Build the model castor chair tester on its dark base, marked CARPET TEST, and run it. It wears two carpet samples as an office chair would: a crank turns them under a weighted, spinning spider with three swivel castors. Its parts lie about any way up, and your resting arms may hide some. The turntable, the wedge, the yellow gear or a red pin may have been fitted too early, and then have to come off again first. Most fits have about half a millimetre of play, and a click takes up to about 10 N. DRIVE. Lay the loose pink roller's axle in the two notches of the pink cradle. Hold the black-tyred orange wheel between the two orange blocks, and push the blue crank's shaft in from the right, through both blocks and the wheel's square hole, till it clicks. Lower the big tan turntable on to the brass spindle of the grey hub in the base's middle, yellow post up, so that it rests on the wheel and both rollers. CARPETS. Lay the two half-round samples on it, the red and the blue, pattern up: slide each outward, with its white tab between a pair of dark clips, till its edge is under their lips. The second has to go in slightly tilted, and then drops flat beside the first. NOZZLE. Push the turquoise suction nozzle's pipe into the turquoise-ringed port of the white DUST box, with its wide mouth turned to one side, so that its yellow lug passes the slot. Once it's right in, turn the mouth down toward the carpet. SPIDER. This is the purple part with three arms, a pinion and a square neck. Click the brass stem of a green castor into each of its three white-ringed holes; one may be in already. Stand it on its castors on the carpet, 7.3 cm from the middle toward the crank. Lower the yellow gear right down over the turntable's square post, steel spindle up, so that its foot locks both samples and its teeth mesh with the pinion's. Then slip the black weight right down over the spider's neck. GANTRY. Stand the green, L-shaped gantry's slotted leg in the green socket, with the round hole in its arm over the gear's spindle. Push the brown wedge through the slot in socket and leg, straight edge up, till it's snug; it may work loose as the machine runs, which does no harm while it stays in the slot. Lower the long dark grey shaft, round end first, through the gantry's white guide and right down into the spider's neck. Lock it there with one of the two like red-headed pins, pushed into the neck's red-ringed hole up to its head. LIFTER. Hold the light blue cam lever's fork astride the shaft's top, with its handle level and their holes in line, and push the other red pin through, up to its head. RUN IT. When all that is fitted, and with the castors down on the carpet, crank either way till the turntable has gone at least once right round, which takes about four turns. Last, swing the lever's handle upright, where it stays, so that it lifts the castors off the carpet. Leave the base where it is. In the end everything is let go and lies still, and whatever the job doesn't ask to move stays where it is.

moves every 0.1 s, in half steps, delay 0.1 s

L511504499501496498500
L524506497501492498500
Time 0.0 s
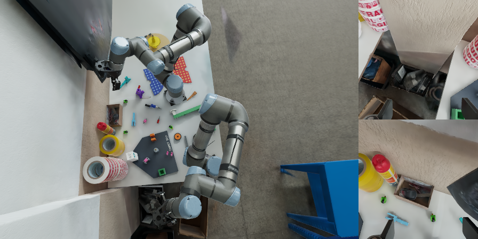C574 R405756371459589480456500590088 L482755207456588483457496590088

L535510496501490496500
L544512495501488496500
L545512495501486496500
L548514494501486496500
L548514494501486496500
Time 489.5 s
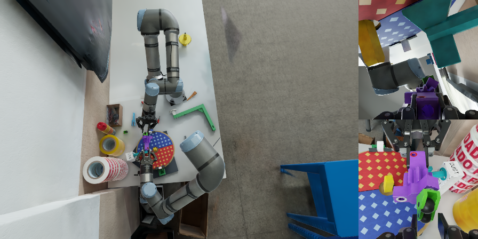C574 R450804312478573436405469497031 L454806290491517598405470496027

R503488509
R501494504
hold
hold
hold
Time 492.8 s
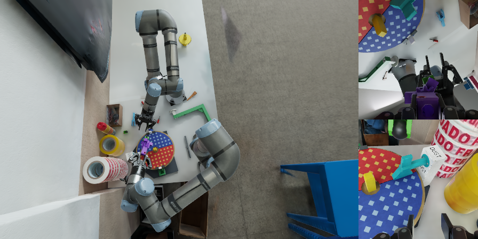C574 R445808315467573440405474520040 L455777279506555583414461532027

R473528506496530492500 L503458478476514509490
R470528507496532492500 L501458475474514511490
R475522505497526495500 L502466482481512509490
R475524505497528495500 L500466479478512510490
R473526506497528495500 L500466479476512509490
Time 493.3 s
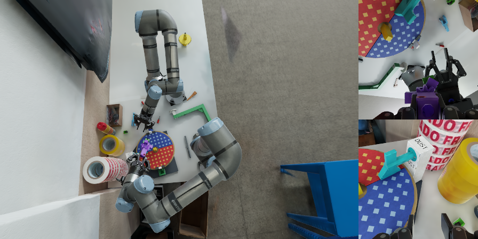C574 R441812316462574444409478535040 L455772276509565575418462543027

R471530506496532492500 L501464475474514511490
R473528506496530492500 L501466477476514509490
R470530507496532492500 L501466475474514511490
R468530509496534492500 L502468473474516511490
R466532508496536492500 L502468473471516512490
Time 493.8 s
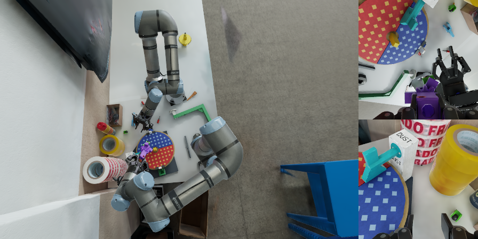C574 R437816317457574449414482547040 L456767273510573567422464552027

R470528507496532492500 L501472475474514511490
R470530507496534492500 L501474475474514511490
R470530509496534492500 L502476473472514510490
R468532509496536492500 L502476473471516512490
R470528507496532492500 L501480475474514511490
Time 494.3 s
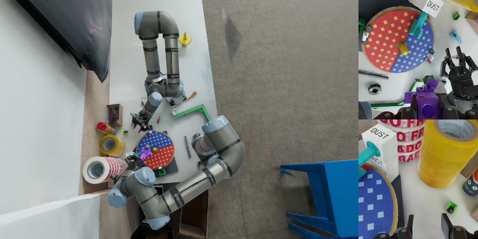C574 R433820318451575456423486562040 L456763269511583555429468562027

R468528507496534492500 L501482475474514511490
R468528507496534492500 L502484473474516511490
R467530506496536492500 L500486473471516512490
R471526506495532494500 L501488475474514511490
R471528506496534492500 L500490475474516511490
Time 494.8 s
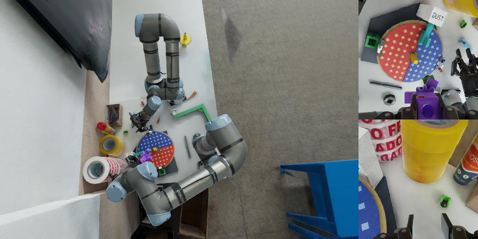C574 R428826320447577465436491576040 L456761264510591541436475573027

R471528506496534492500 L501492475474516511490
R469528505496534492500 L500494473474516511490
R471526506496532492500 L501496475474514511490
R471524506495530494500 L501498477476514511490
R474524504495528494500 L502500480478512510490
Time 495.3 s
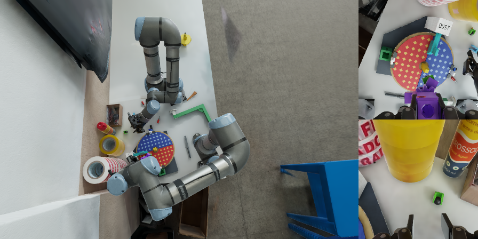C574 R424830321445578472448494585040 L456760261508595529443481580027

R475522505495526494500 L502502482479512508490
R478520504495524494500 L502502482481510509490
R480518504497522495500 L501502484483510507490
R482516503497520495500 L500502485485510508490
R487512502497516497500 L500502487487508507490
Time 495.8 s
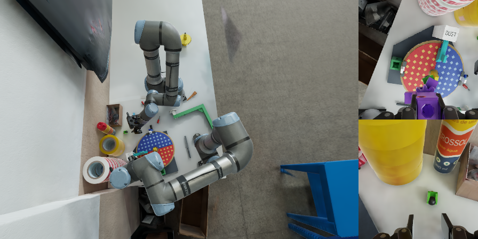C574 R420834322443580479461497592040 L457760258505598517449488585027

R487512502499514497500 L501502490488508505490
R489510501499514497500 L501504490488506505490
R489510501499512497500 L500504492491506503490
R489508501499512497500 L500504492491506503490
R489508501499510497500 L500504492491504503490
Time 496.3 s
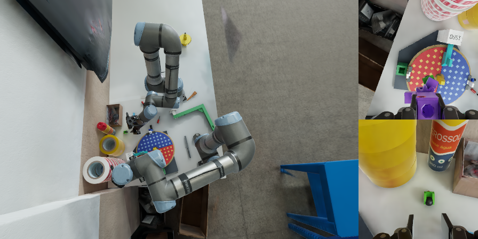C574 R418835322443580482468498595040 L457761256503599511452492587027

R491508501499510497500 L500504494492504504490
R492508500499510497500 L500502494492504504490
R492506500499508497500 L500502494493504502490
R494506500499508497500 L501502496493504502490
R494506500498508499500 L501502496495504503490
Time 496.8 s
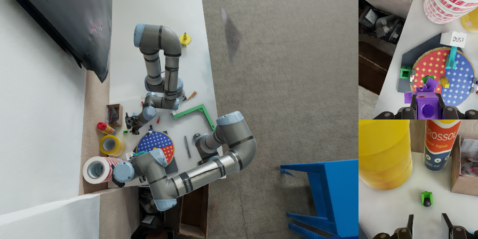C574 R417837323443581485473499596040 L457762255502600506454495589027

R494504500498506499500 L501502496495504503490
R494504500498506499500 L501502496495504503490
R492504500498506499500 L499502496495504503490
R492504500498508499500 L499502496495504503490
R492504500499508497500 L499502496495502503490
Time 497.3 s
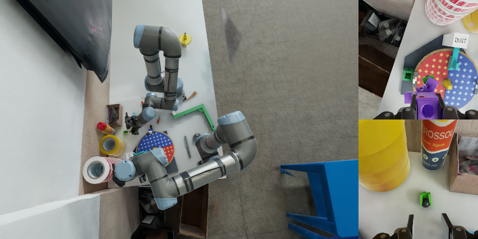C574 R416838323443581486476500597040 L457762254501600504456497590027

R494504500499508497500 L499502496495502503490
R494504500499506497500 L501502496495502503490
R496504499
R496502499
hold
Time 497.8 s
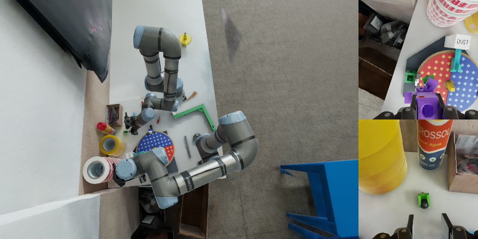C574 R415839323444582488479500598040 L457763253500600501457499590027

hold
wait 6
R494510498
R486520498502496501500
R480528496
R476534497502492501500
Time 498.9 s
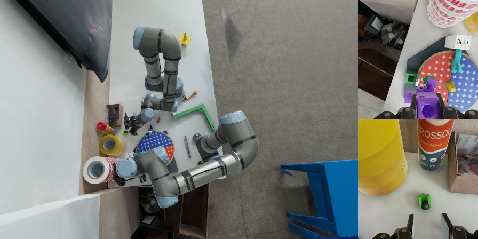C574 R415839323444582488480501598040 L457763253500600500457499590027

R478532497502494501500
R478534497500494500500
R479532500
R480532498500496500500
R482530498
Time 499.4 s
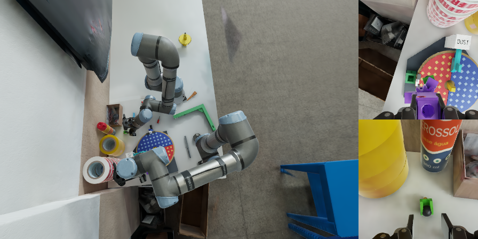C574 R411844322444582486477500597040 L457763253500600501457499590027

R484528499
R485524500502496501500
R487518500
R490516499
R490514499
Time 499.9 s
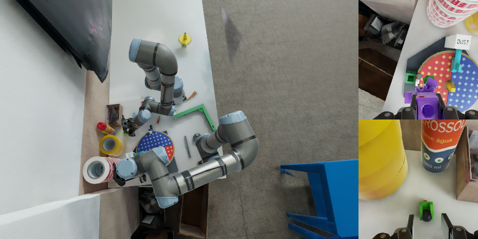C574 R408848322444582486475500597040 L457763253500600501457499590027

R490514497
R490514497
R490514497
R492514498
R492512500
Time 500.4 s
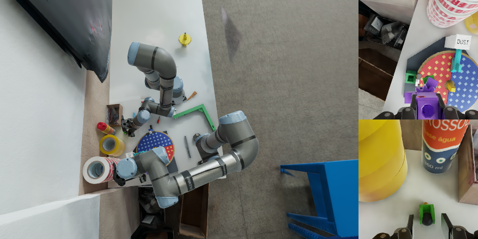C574 R407850321444582485474500597040 L457763253500600501457499590027

R494510500
R494510500
R494508500
R496508499
R496508499
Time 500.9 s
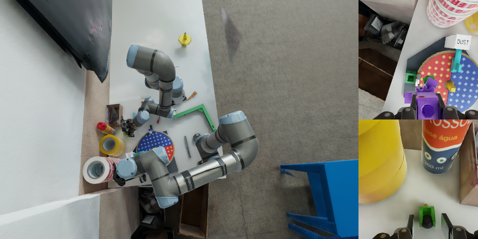C574 R406852321444582485474500597040 L457763253500600501457499590027

R496508499
R496506499
R496506499
R496506499
R496508499
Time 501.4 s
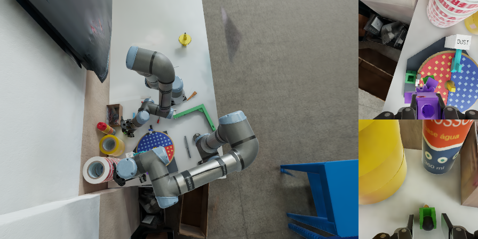C574 R405853321444582485474500597040 L457763253500600501457499590027

R496508501
R496508501
R496506501
R496504499
hold
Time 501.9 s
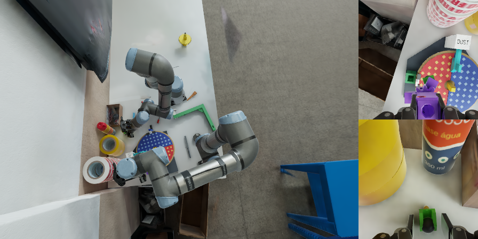C574 R405854321444582485474500597040 L457763253500600501457499590027

R498502499500500500461
R500502500500500500461
R500500500500500500461
hold
R501500503500500500469
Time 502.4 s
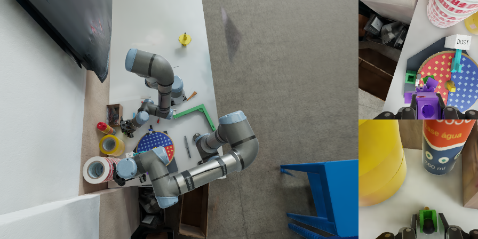C574 R404854320444582485474500597027 L457763253500600501457499590027

R501500503500500500478
R501500503500500500478
R501500503500500500478
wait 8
R500488500
R500476500
R501464498
R501456498
R501454498
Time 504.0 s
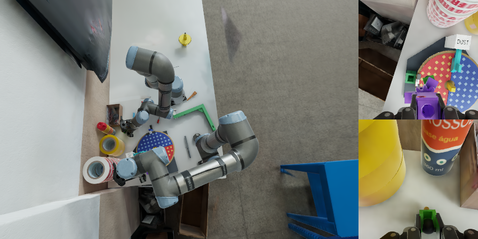C574 R404852321444582486474500597022 L457763253500600501457499590027

R505454497497498497490 L503508505505500497490
R511454497495498496490 L505516512508498494490
R515454498494496494490 L509524519513498492490
R519454500492496493490 L511532524516498490490
R521454500492494491490 L512534527518498489490
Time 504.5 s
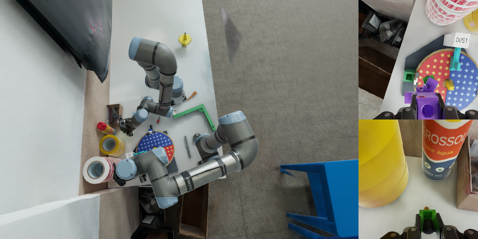C574 R406845321446582484474502596022 L457764254501600503457498590027

R521456500492494491490 L513534525518498489490
R525460501490494491490 L511534524520496490490
R527462502488494490490 L511532524520496490490
R530462503487492488490 L511530526519496491490
R533464502487492488490 L511528526518496491490
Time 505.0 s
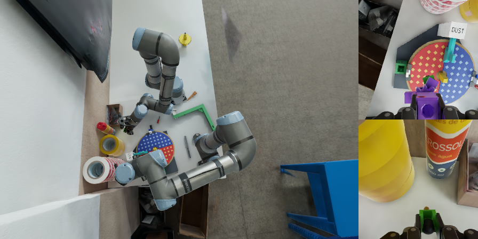C574 R409839321450584478471507595022 L459769258506599513455491589027

R535464503485492487490 L511528526518496491490
R535464503485492487490 L512528527518496489490
R530470503488494490490 L510524522516496490490
R530470503488492490490 L510522522516496490490
R530472503487492489490 L510522522518496491490
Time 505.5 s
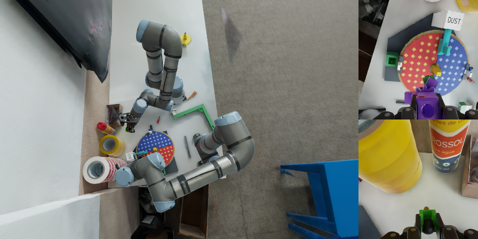C574 R414834321456585471468516594022 L461772262510597521453486587027

R533470502487492489490 L509522524518496491490
R535468503485490489490 L511522526519494491490
R537468503485490489490 L511522526519494491490
R537468503485490489490 L511522526519494491490
R537468503483490488490 L510520528519494491490
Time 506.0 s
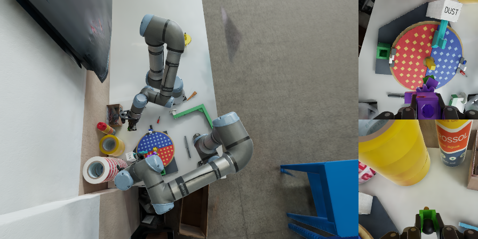C574 R419829321463585462465525590022 L462776265514594531449480584027

R539468502483490488490 L510520528520494490490
R539468502482490490490 L510518528520494490490
R539468502482490490490 L510518528520492490490
R539466502482490490490 L508518528520492490490
R535470503482490490490 L507516525518492491490
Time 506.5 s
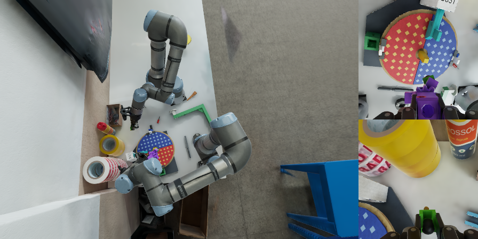C574 R425824322470583453462535586022 L464778269517590541446474580027

R535470503482490490490 L507514525519492491490
R535470501482490490490 L507514525519492491490
R537468501482490490490 L506512527519492491490
R537468501482490490490 L506512527520492490490
R539466502480490490490 L506512527520492490490
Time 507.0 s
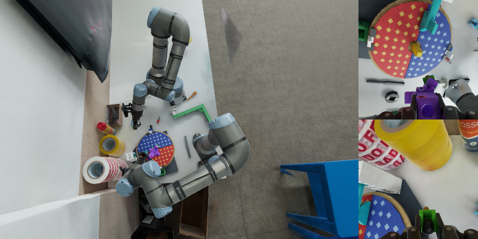C574 R430820322477580444460545580022 L465780273519584550441469575027

R533472502483490493490 L505510525518492491490
R533472502482490492490 L503508524519492491490
R533470502482490492490 L503508524519490491490
R535468501482490492490 L503508524519490491490
R537466501480490492490 L502508526519488491490
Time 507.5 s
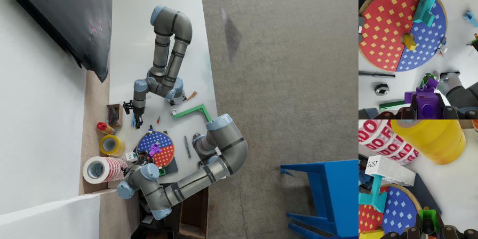C574 R436815322484575436458554573022 L465782277521578559436465569027

R537466501480488492490 L502506526520488490490
R529472501483490493490 L502506521517492493490
R529472501483490493490 L500504519518490491490
R529472501482490492490 L500504519518490491490
R534468500482490492490 L498502520519488491490
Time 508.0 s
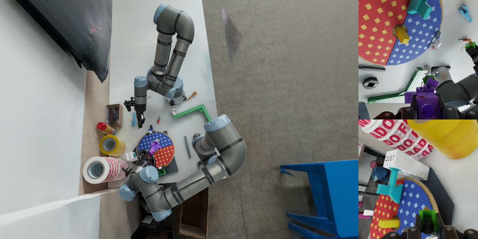C574 R440811322490569429457561566022 L465783280520572566432462562027

R535466501480490492490 L497502522519488491490
R535464501480488490490 L497502522521488492490
R527472500483492493490 L498502518517490493490
R527472500483490493490 L497500518517490493490
R527470500483490493490 L497500518517490493490
